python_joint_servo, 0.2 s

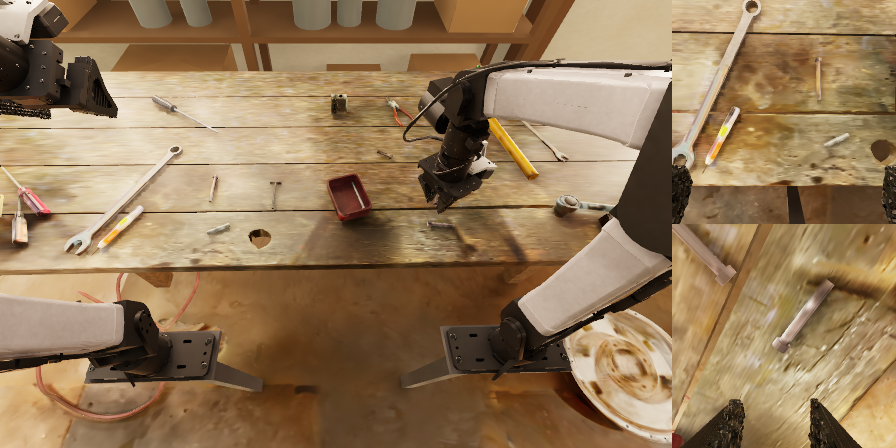R joints 19 96 70 -66 1 80, 267 -220 81, -4 -4 -100, -88 -48 6, 34. L joints 12 77 98 -85 6 11, 274 351 300, 45 -1 -89, 0 -100 1, 94. Camera -83 1 556, 54 -2 -84, -2 -100 1
right.servo_j([0.331, 1.678, 1.218, -1.155, 0.021, 1.392])
right.gripper.move(0.034)
left.servo_j([0.211, 1.350, 1.713, -1.476, 0.112, 0.183])
left.gripper.move(0.094)

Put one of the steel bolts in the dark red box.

right.servo_j([0.239, 1.633, 1.076, -1.027, -0.009, 1.765])
right.gripper.move(0.035)
